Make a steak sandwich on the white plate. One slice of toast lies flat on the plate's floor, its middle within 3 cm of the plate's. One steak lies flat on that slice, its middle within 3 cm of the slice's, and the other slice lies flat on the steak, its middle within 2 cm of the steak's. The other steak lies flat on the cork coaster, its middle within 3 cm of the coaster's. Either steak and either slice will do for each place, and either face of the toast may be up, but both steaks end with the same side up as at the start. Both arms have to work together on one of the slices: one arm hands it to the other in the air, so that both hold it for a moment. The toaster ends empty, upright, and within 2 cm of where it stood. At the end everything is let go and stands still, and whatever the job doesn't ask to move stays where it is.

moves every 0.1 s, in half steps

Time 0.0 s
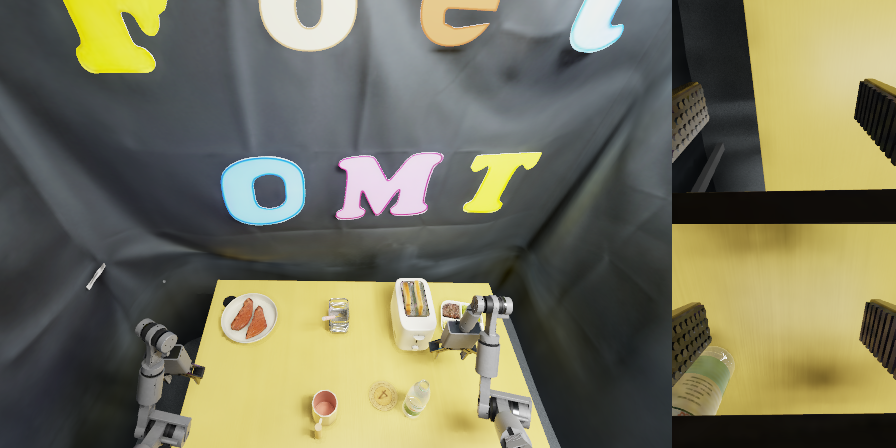C545 R601781379501600500600499498082e613752331 L390782357503600499600497499082e385760320

L505500511502502499500e500498504
R500498504 L519496542506506499500e502490515
R500498504 L537492576512510497500e505480527
L550490605517514497500e506472536
L561486627518518496500e506464545
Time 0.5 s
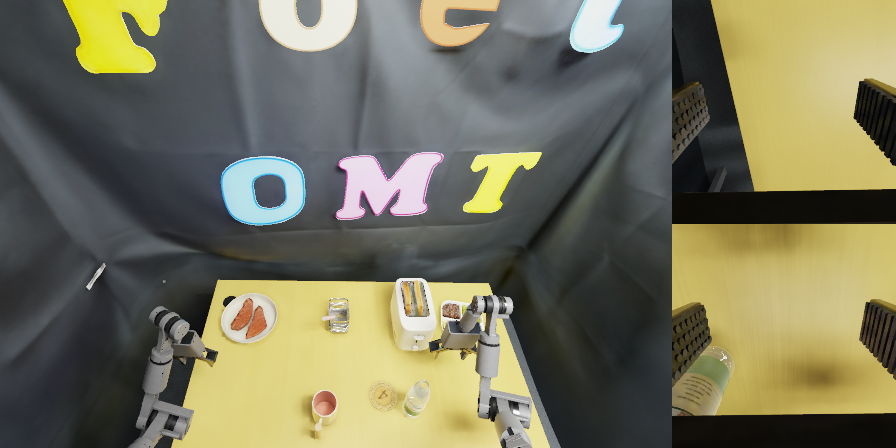C545 R601781379501600500600499498082e613752331 L399781375506600507599495489082e385756325

L568482639521520496500e507456550
L568478643524520497500e509454549
L564476639524518497500e510452548
L557474632523514500500e508452544
L546474622522512501500e508454540
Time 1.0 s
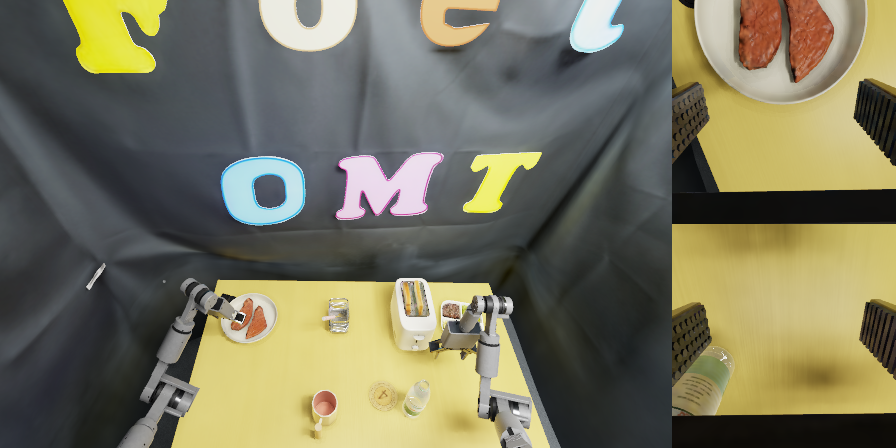C545 R601781379501600500600499498082e613752331 L417777412512596526596496471082e387744337

L534476601519510500500e508460533
L522478575514506501500e505470523
L511484545510504501500e504480514
L504490518e501492506
L501494506
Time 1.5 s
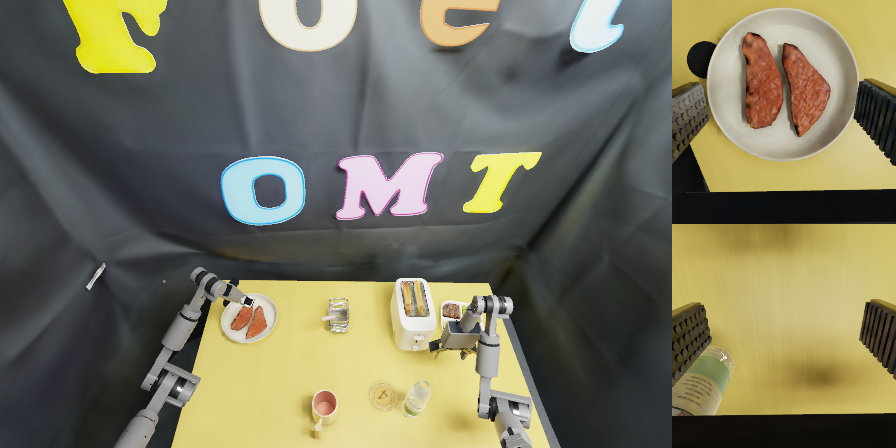C545 R601781379501600500600499498082e613752331 L421774425514593534594499466082e388738342

L500496504
L500496504
L499496503
L498494504
L499498503
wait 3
L501516506e497500499
L500560519497500502500e488504496
L489608528494498501500e480506491
L473632528494494501500e473510486
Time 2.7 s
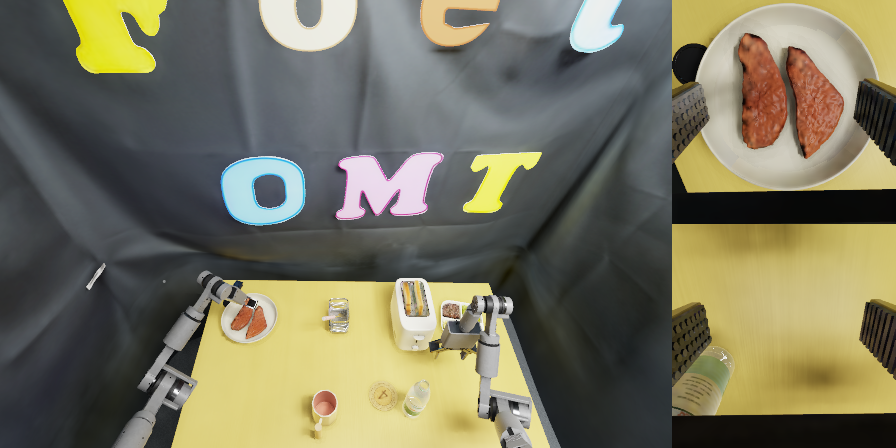C545 R601781379501600500600499498082e613752331 L421789431513593533594498467082e386739341

L459626518495494503500e476510487
L466582509498496504500e484508489
L482534501e492502495
L496506500
hold
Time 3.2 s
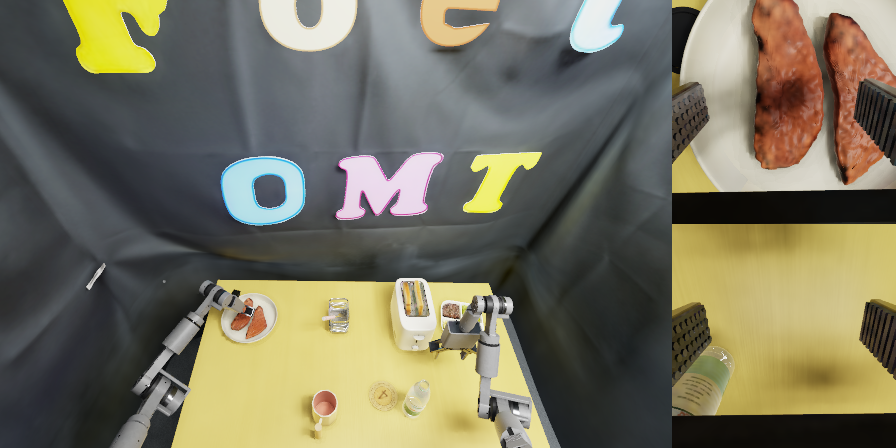C545 R601781379501600500600499498082e613752331 L415804433511594532595499470082e382740339

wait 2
L503510501500500500493
L503520501500500500493
L503522501500502500486
L504522500500502500490
L502522499500500500494
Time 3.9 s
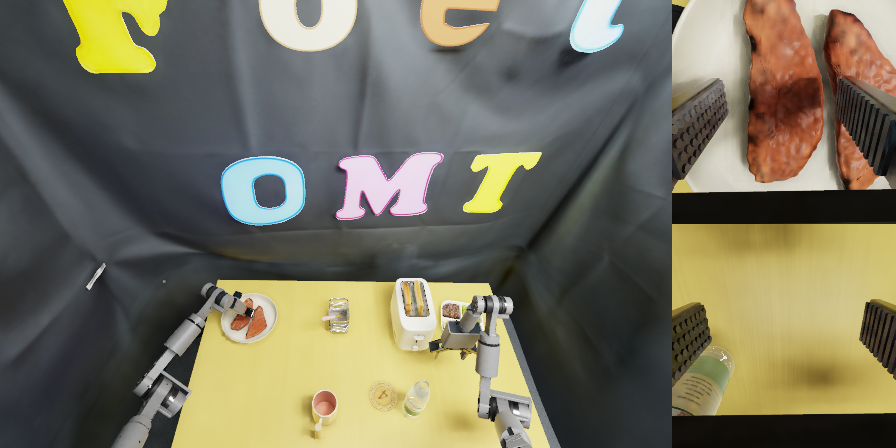C545 R601781379501600500600499498082e613752331 L416808433511594532595499469064e383741338

L499522498
L499522498
L499520498
L500518500
L502516499
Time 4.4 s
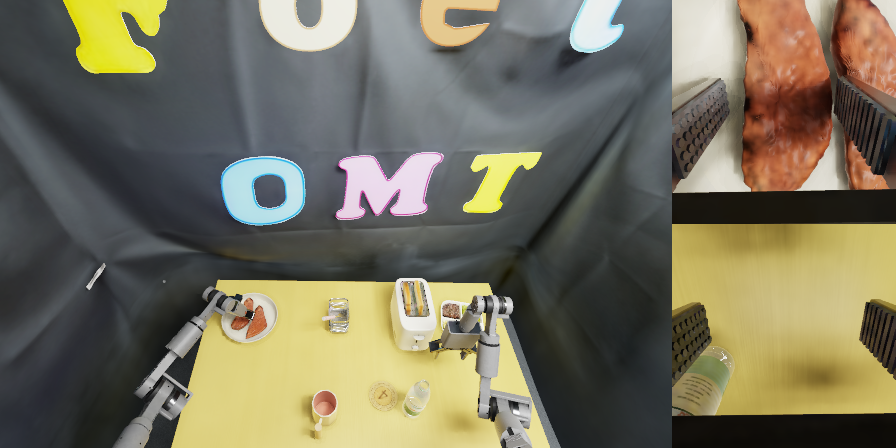C545 R601781379501600500600499498082e613752331 L416812434511594533595499469064e384742338

L502508499500500500493
L499506498500500500486
L498506497500500500486
L492508495498500501486
L496502493498500501493
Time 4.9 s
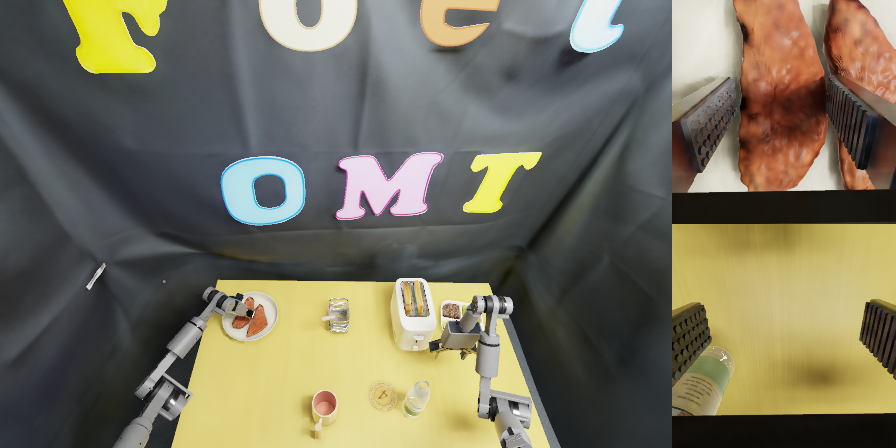C545 R601781379501600500600499498082e613752331 L417812435513593534595498469054e384742337

L498504497498500501493
L496492498498500501493
L496480498
L497476499
L501472502
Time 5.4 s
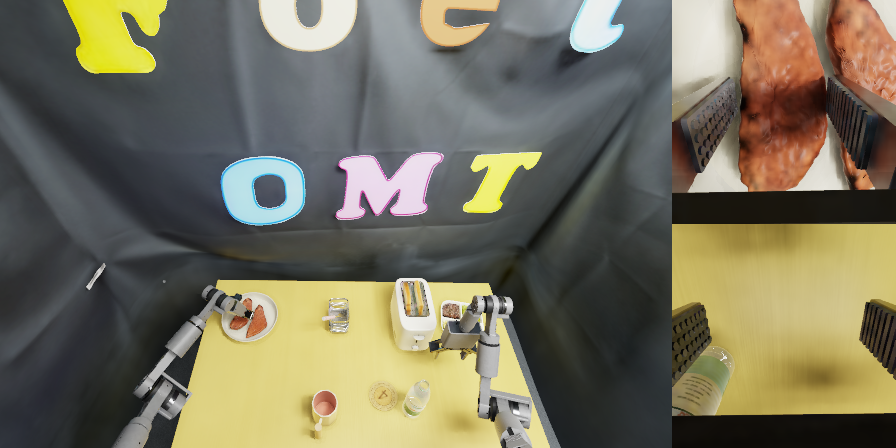C545 R601781379501600500600499498082e613752331 L416809433511594532595499469054e383742338

L500476500
L500476500
L500474500
L499472503
L499472503
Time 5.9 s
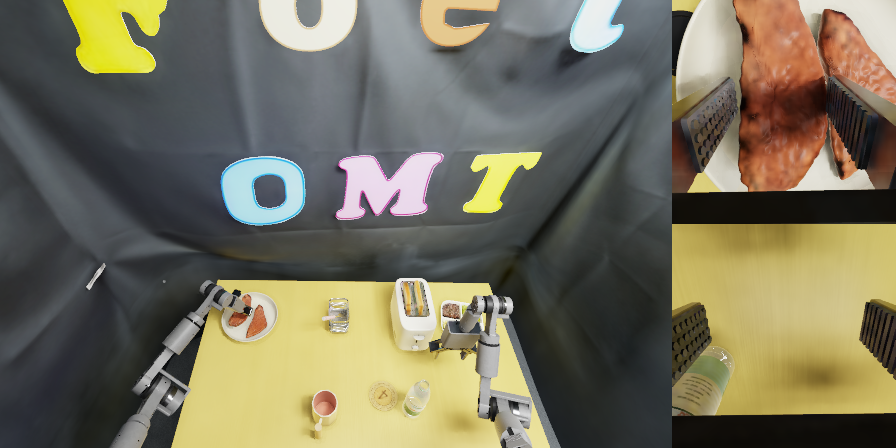C545 R601781379501600500600499498082e613752331 L416803433511594532595499469054e382740339

L501476502
L501488502
hold
hold
hold
L571506490500514500490e526500505
